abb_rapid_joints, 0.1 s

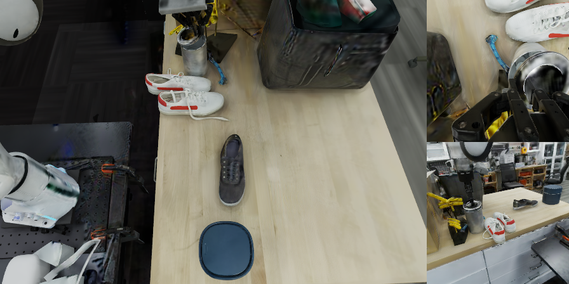R joints 36 25 15 -101 -21 130 -20, 473 495 196, 21 -3 -98, -96 17 -21, 19. Camera 481 -261 845, 2 46 -89, 100 -6 -1
MoveAbsJ [35.9,25.4,14.8,-101.1,-20.9,130.4,-19.6], vmax, fine, tool0;
g_MoveTo 18.6;

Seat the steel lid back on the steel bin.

MoveAbsJ [35.8,24.8,15.1,-100.4,-20.7,129.1,-19.5], vmax, fine, tool0;
g_MoveTo 0.1;
